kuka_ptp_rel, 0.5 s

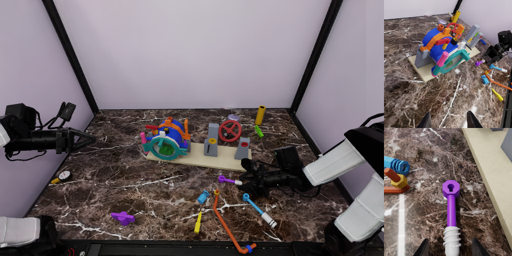R joints 23 93 20 25 -46 -38, 237 -191 17, 22 83 -52, 96 -27 -2, 43. L joints 18 67 52 -52 66 38, 264 322 220, 43 -82 -38, -71 -57 41, 39. Camera -173 -25 634, 76 3 -65, 2 -100 -2

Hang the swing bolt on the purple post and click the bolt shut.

R: PTP_REL {A1 0.79, A2 1.15, A3 -0.08, A4 1.25, A5 0.31, A6 1.11}
R: GRIP(43.6)
L: GRIP(39.0)
